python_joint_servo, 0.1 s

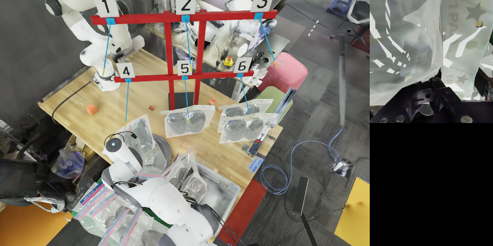R joints 18 42 11 -76 -10 124 -63, 686 336 212, 10 1 -99, -99 -6 -10, 47. Camera 190 140 1439, 49 -12 -86, -22 -98 1
arm.servo_j([0.323, 0.741, 0.197, -1.329, -0.179, 2.163, -1.105])
arm.gripper.move(0.047)

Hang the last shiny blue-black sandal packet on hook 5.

arm.servo_j([0.315, 0.656, 0.203, -1.414, -0.272, 2.086, -1.313])
arm.gripper.move(0.007)
